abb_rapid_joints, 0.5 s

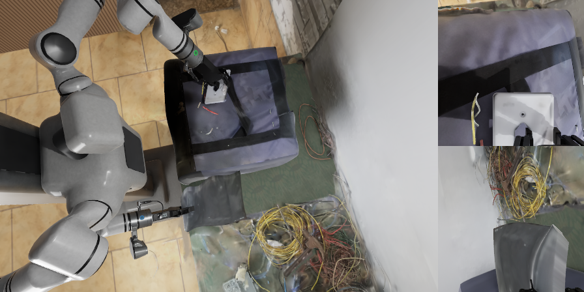R joints -65 94 -157 -112 -125 39 226, 174 -207 258, 89 -4 -45, -44 19 -88, 27. L joints -54 -55 108 121 103 80 -321, 391 153 427, 50 -22 -84, 78 -30 54, 32. Camera 286 -199 1104, 6 22 -97, 97 -25 0
T_ROB_R: MoveAbsJ [-65.1,93.8,-156.9,-112.3,-125.0,38.9,226.4], vmax, fine, tool0;
T_ROB_R: g_MoveTo 27.1;
T_ROB_L: MoveAbsJ [-54.0,-54.5,108.1,120.9,102.8,80.2,-321.2], vmax, fine, tool0;
T_ROB_L: g_MoveTo 31.6;

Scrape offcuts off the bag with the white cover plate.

T_ROB_R: MoveAbsJ [-66.7,94.2,-156.3,-112.8,-126.6,37.5,227.3], vmax, fine, tool0;
T_ROB_R: g_MoveTo 0.0;
T_ROB_L: MoveAbsJ [-25.4,-51.9,89.6,108.4,77.8,70.2,-260.6], vmax, fine, tool0;
T_ROB_L: g_MoveTo 0.0;
